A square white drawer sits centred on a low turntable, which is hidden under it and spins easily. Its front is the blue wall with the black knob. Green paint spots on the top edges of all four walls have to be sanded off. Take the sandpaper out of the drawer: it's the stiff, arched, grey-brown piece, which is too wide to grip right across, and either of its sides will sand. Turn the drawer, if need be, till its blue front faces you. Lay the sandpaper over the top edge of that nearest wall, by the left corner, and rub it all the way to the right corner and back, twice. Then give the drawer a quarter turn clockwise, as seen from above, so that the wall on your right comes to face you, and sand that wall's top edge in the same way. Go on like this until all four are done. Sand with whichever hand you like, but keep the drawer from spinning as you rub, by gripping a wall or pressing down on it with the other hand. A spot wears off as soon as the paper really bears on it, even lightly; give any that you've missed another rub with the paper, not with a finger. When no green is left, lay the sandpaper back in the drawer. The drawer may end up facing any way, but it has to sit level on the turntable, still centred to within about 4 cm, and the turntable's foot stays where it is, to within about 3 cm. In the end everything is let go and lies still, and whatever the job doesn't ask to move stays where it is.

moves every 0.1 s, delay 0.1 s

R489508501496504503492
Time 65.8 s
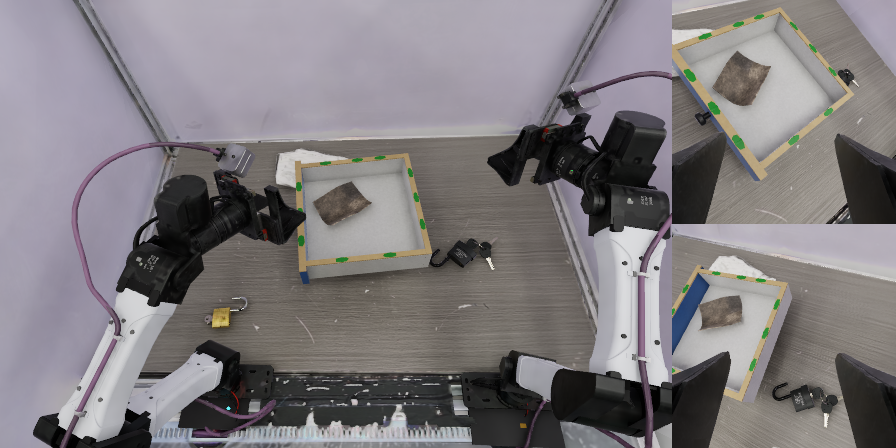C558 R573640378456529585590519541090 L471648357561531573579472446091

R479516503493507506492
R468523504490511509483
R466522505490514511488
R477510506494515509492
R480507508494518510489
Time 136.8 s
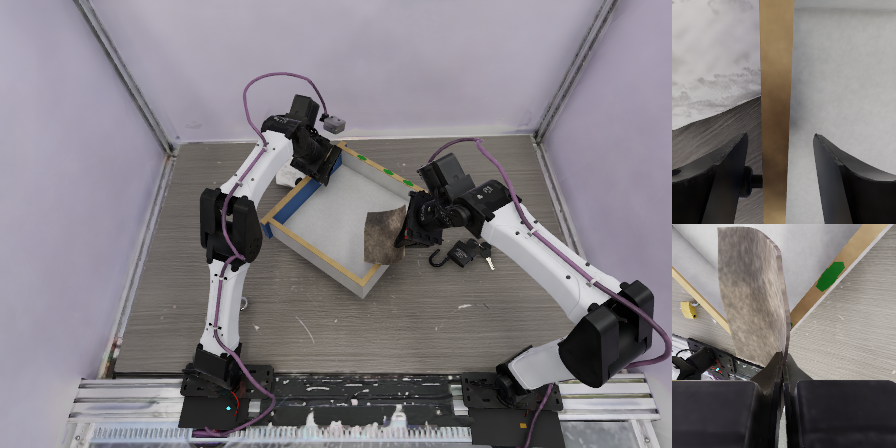C558 R524687358455582534587549496002 L480708421529588538580499440055

R499499497 L500489501503499498500
L500474501504500498518
L499460500505500498518
L499456499505500498513
L498448492506495497516
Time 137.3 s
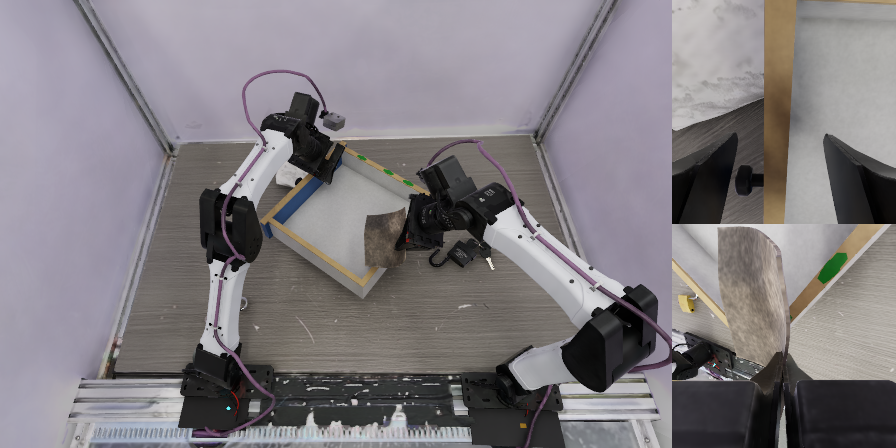C558 R524686356454582534587549499002 L481704423530586541581500441072

L495450482504490498515
L495461480502490499511
L494472475501485499500
L493487471498480499500
L491499467496475500500
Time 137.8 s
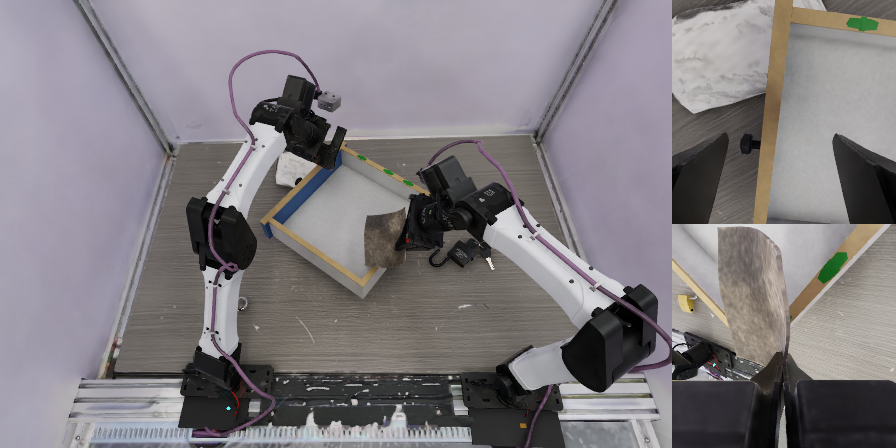C558 R524687356454582534587549499002 L481688419528582550587500450087

L492497471499472499500
L492493474501471498500
L491491476503470498500
L490491477503469498500
L489493477502469498500
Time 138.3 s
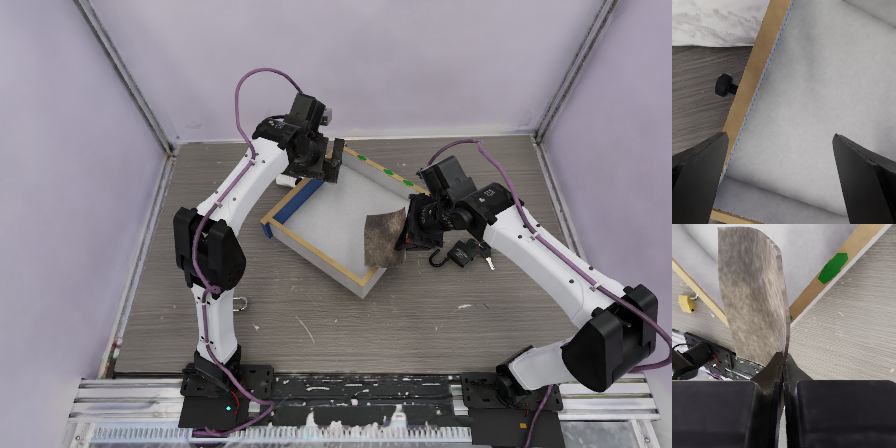C558 R524686356454582534587550499002 L480689406513584552598499478087

L489497475501469499500
L488499473501468499500
L486501469499468500500
L484502467498468501500
L483502467498468501500
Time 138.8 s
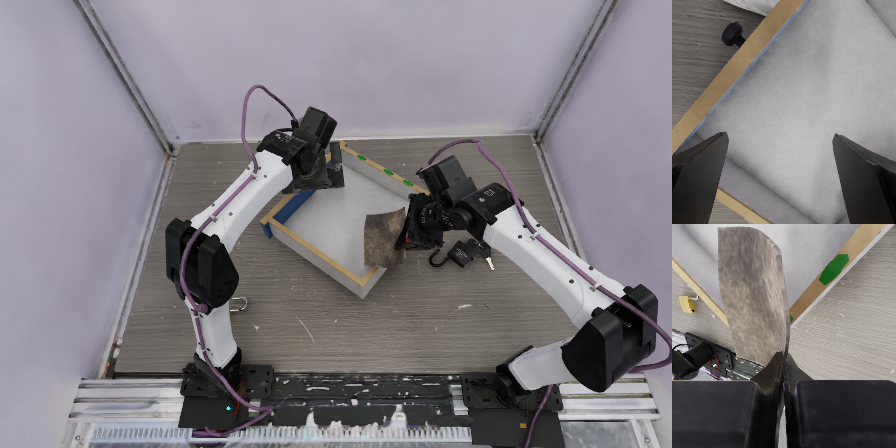C558 R524686357454582534587550499002 L480687397498583556599495512087

L481504466498468502500
L480506464497468502500
L480506463497468503500
L479506463497468503500
L479506463497468504500
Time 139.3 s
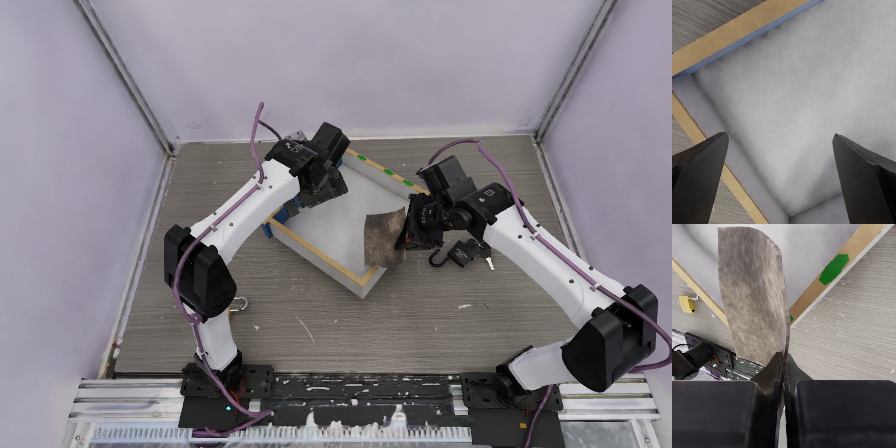C558 R524686357454582534587550499002 L479688387482584551589492545087

L478508462497468504500
L477508462496468505500
L477517465495472506500
L477523470495476507500
L478527475495481508500
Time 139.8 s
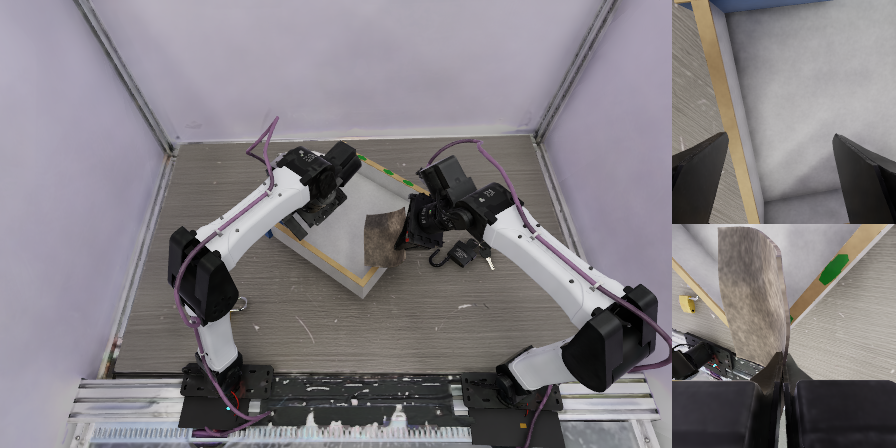C558 R524686357454582534587550499002 L478691376469586540569491572087

L481518483496488508500
L483514489496493508500
L485514492496497509500
L485517492495498509500
L485518493495499509500
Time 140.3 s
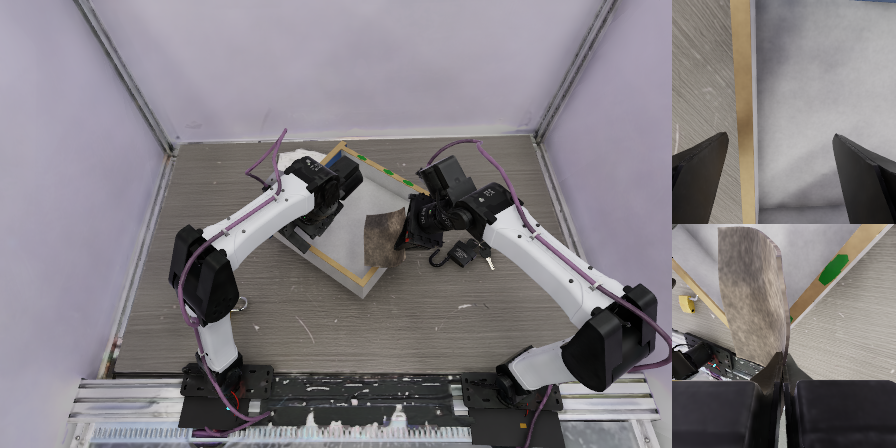C558 R524687357454582534587550499002 L476697372464587534559493581087

L487517495495500509500
L487518496495500509500
L488518496495500509500
L488520496495500509500
L488518495495501509500
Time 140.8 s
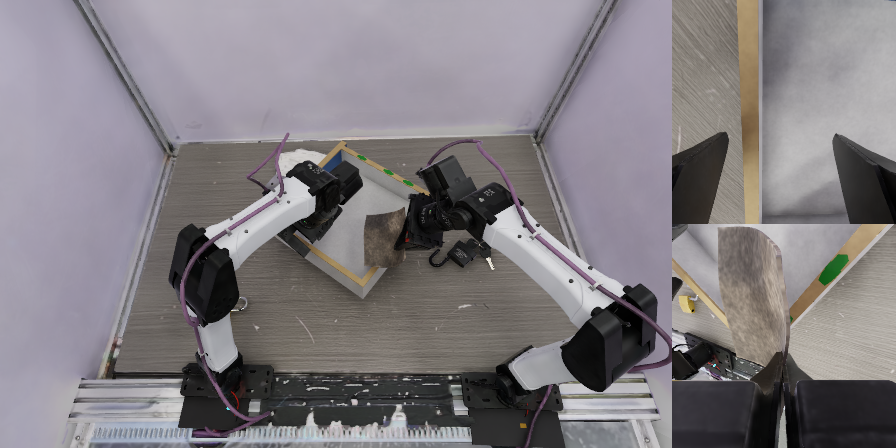C558 R524687357454582534587550499002 L476700372463587533558495581087

L488515496495501509500
L488512496495501509500
L487511496495500509500
L487511495495500509500
L487510495495501509500
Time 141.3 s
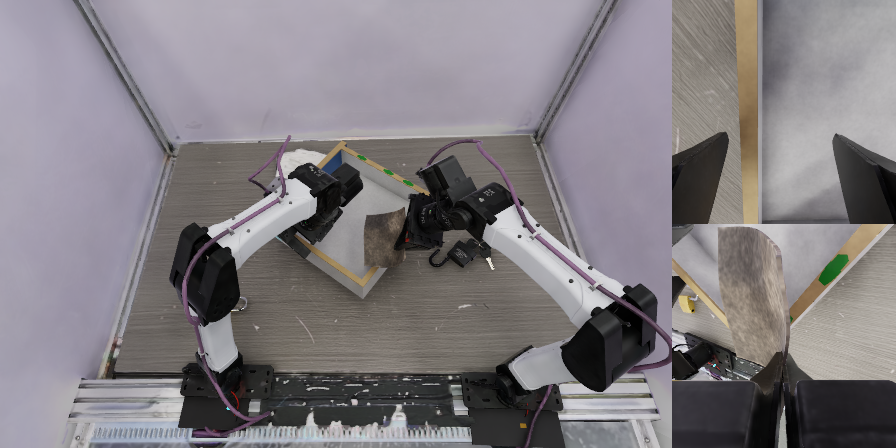C558 R524687357454582534587550499002 L476701372462587532558495581087

L489509496496501508500
L490505496497501506500
L492502496498501505500
L494500496498501503500
L497499498
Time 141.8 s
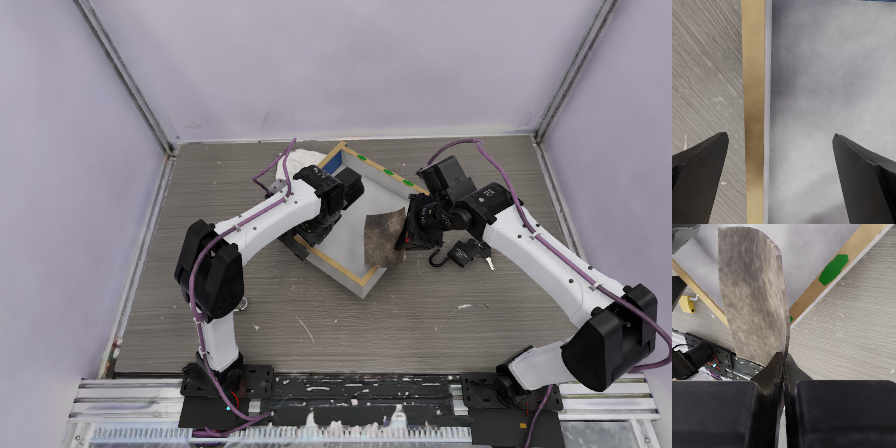C558 R524687357454582534587550499002 L474704371457585530559501581087

hold
hold
hold
hold
hold
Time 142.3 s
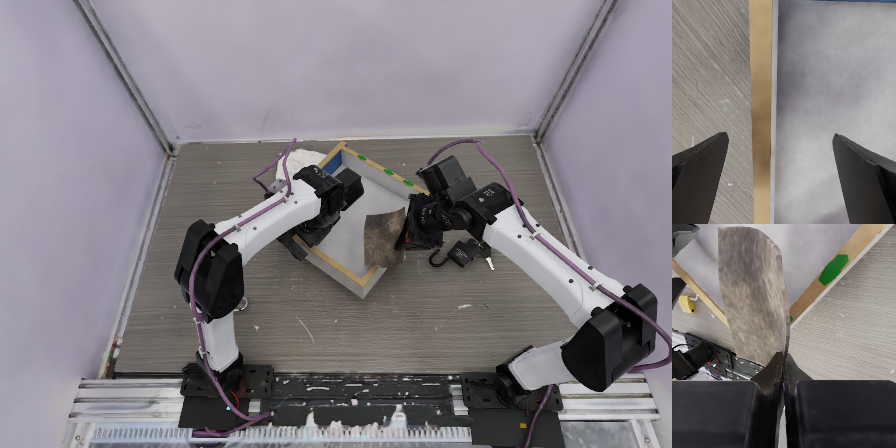C558 R524687357454582534587550499002 L473704370456585529559503580087

L501500501501499499460
L501500501501499499460
L501500501501499499460
L501500501501499499460
L501500501501499499460
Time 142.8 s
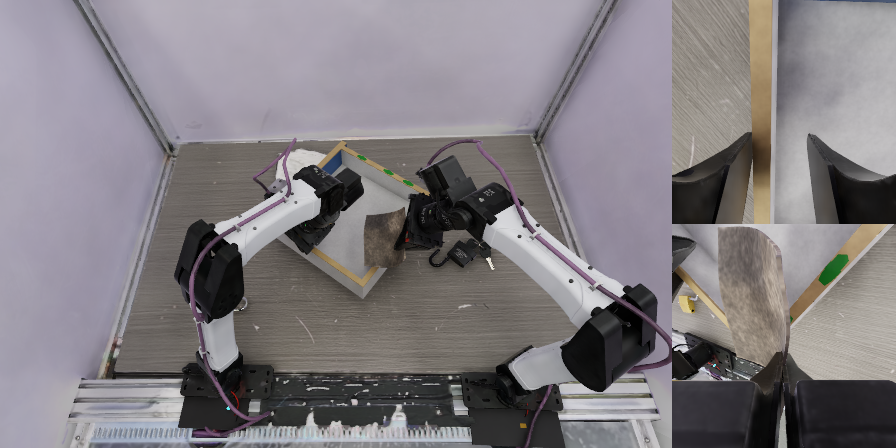C558 R524687357454582534587550499002 L473704370456585529560504580037

L503500502501499499471
L508500508504499496487
L507500507504499496487
L507500508504499496487
L505500511504506496490
L502500514503513496490
L499500519503520496490
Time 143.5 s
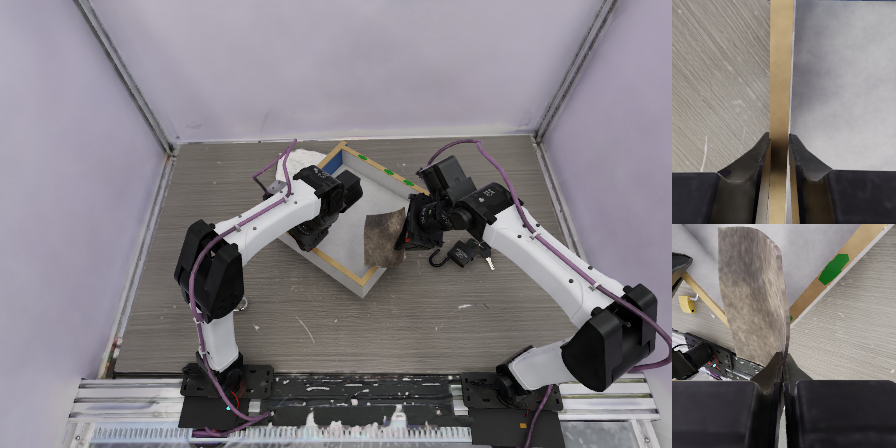C558 R524687357454582534587550499002 L471704369454585527561507579014

L498500521502526496490
L497500524501529497490
L497500526500532497490
L498500527499533498490
L500501527498534498490
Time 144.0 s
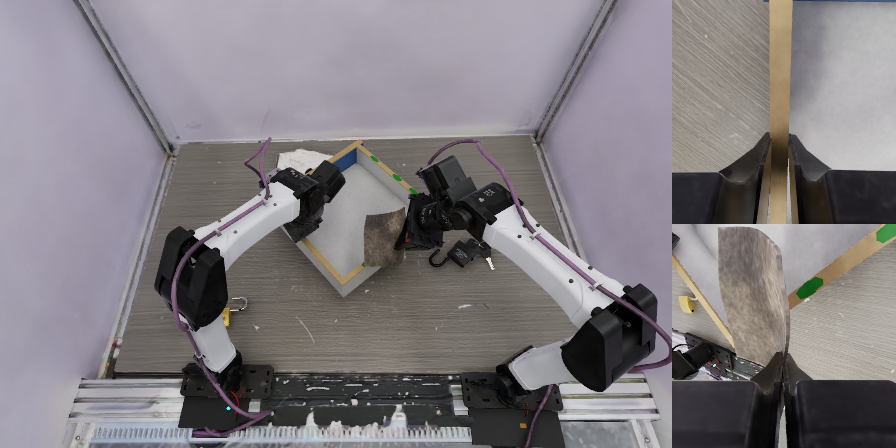C558 R524687357454582534587550499002 L467704377464584540578503562014

L502501527498535498490
L503501526497536498490
R485499501 L506501523497535498490
R470499502 L508501520497533498490
R464498503 L509502515497529499490
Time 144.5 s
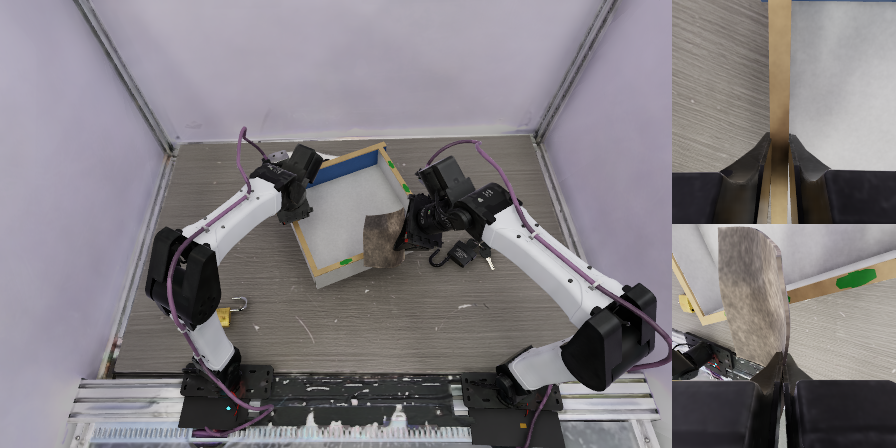C558 R523688356454583532587549499002 L464704389480584550593501536013

R459492508502502502498 L511502515496528500490
R458485513505504503498 L512502516496527500490
R454482515506504504498 L513502519496528500490
R461484514505504503498 L513502514496525500490
R462486514505504503498 L513502509496520500490
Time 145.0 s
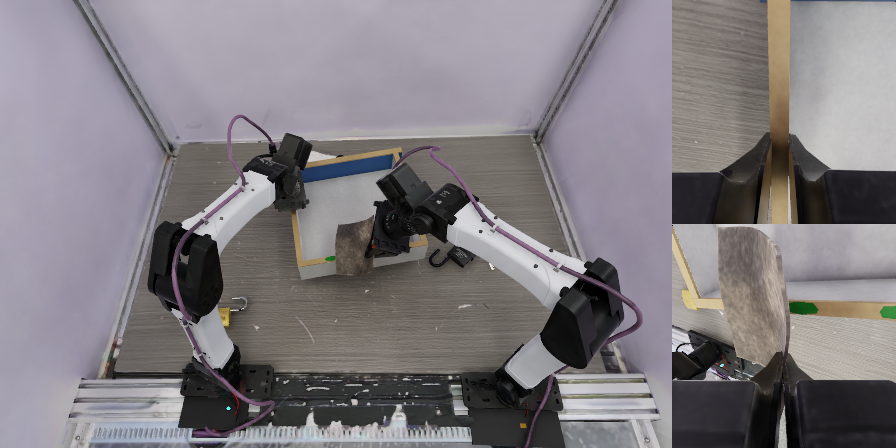C558 R507690354454584529588548500002 L464704397491584553599501515013

R465486514504504502498 L513502505496516500490
R464485513505504503498 L511502504496514500490
R466485511504503503498 L511502503496512500490
R474487509504503502498 L511502501496511500490
R480489510504503503498 L510502498496509500490
